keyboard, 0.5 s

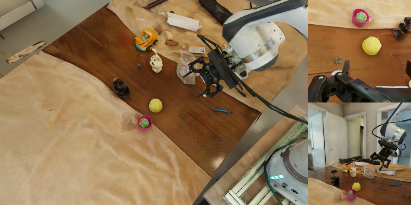R 123 754 449, -72 66 -20, -55 -37 75, 88. Camera 896, -2 89 46, 100 2 0

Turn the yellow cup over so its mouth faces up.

> a60 f48 s12 k20 e25 j11
